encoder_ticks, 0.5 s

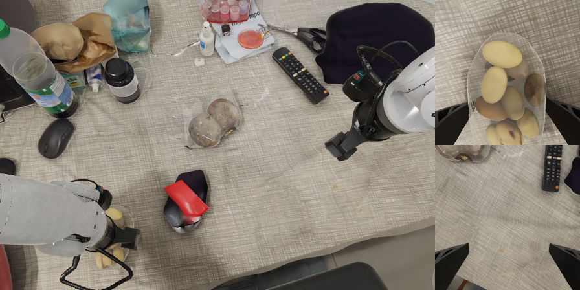R joints -55 5 40 -134 111 59 -29, 293 -281 206, 21 10 -97, 44 -90 0, 88. L joints 162 64 -103 -116 -138 7 21, 254 221 24, -1 0 -100, -39 -92 0, 89. Camera 101 27 879, 33 -9 -94, -26 -96 0
1418,2107,2502,528,3311,2724,1716,88,3892,2775,878,724,473,2126,2288,89

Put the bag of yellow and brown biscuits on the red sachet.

1418,2107,2502,528,3311,2724,1716,89,3893,2795,888,730,464,2112,2273,89
